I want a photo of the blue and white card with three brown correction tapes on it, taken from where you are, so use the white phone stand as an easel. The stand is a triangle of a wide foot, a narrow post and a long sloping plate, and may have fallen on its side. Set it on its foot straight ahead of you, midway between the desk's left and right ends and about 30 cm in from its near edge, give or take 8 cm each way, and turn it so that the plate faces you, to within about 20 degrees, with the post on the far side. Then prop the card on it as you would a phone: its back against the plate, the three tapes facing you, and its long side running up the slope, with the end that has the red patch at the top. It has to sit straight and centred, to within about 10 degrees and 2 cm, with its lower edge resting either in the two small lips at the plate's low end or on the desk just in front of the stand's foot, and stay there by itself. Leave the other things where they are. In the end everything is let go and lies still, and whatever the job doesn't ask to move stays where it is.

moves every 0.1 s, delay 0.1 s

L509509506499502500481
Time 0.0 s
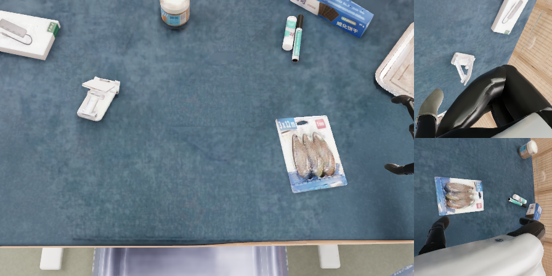C565 R590665332460575553499442582105e620607254 L396647340536571561475445579105e383588256

L518519512498503500480
L524524515496505500492
L524523516496505499500
L521521515496505500500
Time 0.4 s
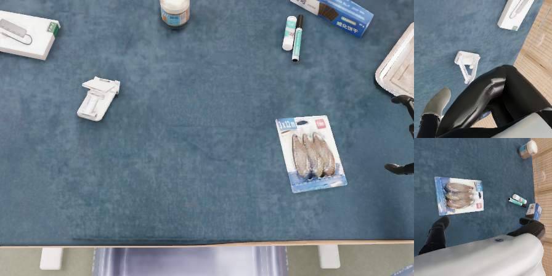C565 R590665332460575553499442582105e620607254 L403654344539573556479447583087e383592260

L522521515496505500500
L523522516496506500500
L524522517495507499500
L523522517495507500500
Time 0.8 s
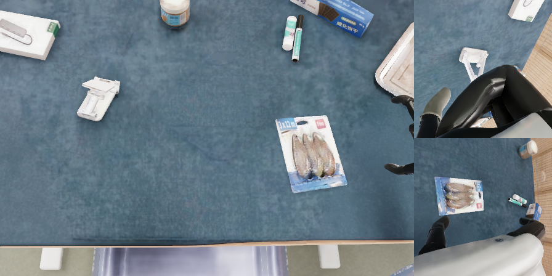C565 R590665332460575553499442582105e620607254 L412663351543576548486453587087e384598267

L523523516495507500500
L524523515494507500500
L523523515494507500500
L524523516495507500500
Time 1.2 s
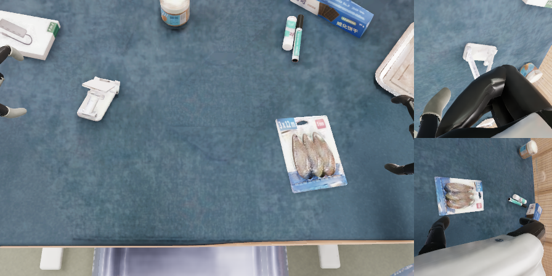C565 R590665332460575553499442582105e620607254 L422672357548579538495459591087e387602274

L522524515495507500500
L523524514494507500500
L522524513495507501500
L519520510496506500500
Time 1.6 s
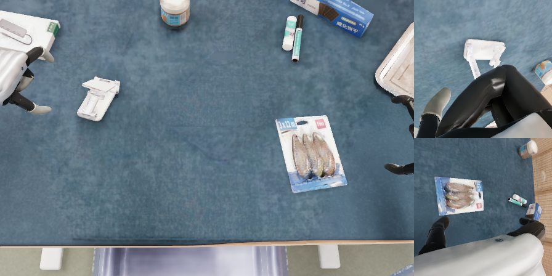C565 R590665332460575553499442582105e620607254 L431681364551582527504466594087e391606282

L515517508497504501500
L513515507497504501500
L511513505497503500500
L508511504498502501500
